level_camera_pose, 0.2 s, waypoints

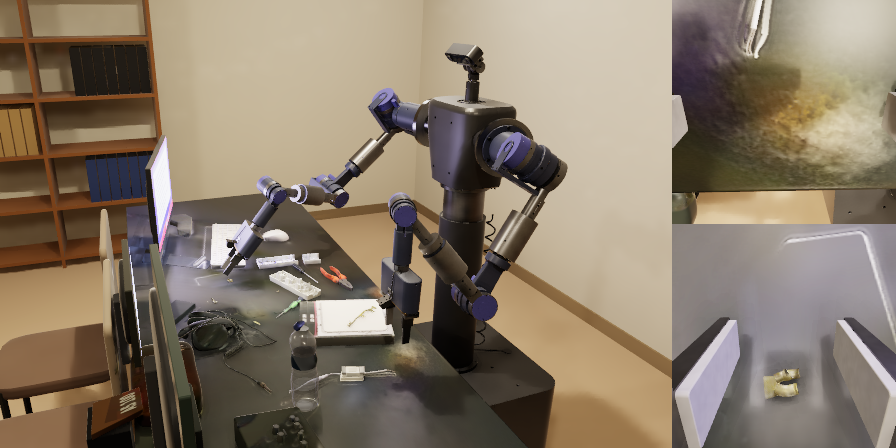R -376 840 1857, -59 78 -21, -32 0 95, 43. L 157 775 1337, -2 100 0, -34 0 94, 90. Camera 890, 0 34 94, 100 0 0
R406710714441578479468500595043 L539694584498600500466500594090

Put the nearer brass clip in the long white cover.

R406711714441578479466500594042 L539694584498600500466500594089
